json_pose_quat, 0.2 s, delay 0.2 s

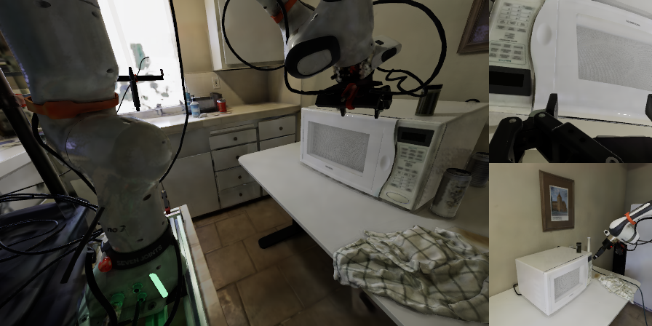R 653 -3 330, 60 21 -77, -33 95 0, 83. Camera 95 -384 468, 35 84 -41, 90 -42 -9
{"arm": {"position": [0.653, -0.003, 0.330], "rotation": [0.335, -0.155, 0.927, 0.057], "gripper": 0.083}}

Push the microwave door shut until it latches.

{"done": true}
